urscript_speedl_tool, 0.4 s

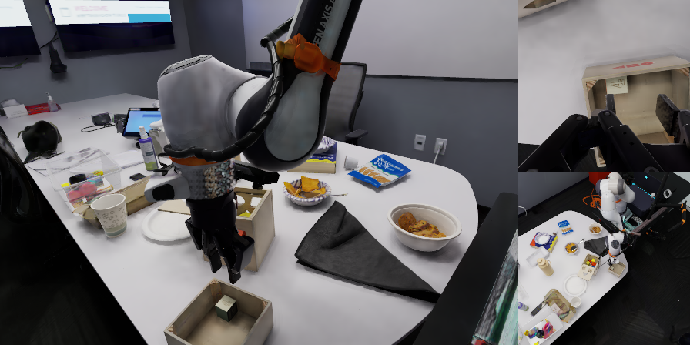R -88 366 392, 2 100 2, 77 0 -64, 44. Camera 483, -3 42 91, 100 8 0

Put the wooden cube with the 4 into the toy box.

speedl(in_tool([0.000, 0.002, 0.033, 0.00, 0.01, -0.08]), a=5)
rq_move(127)
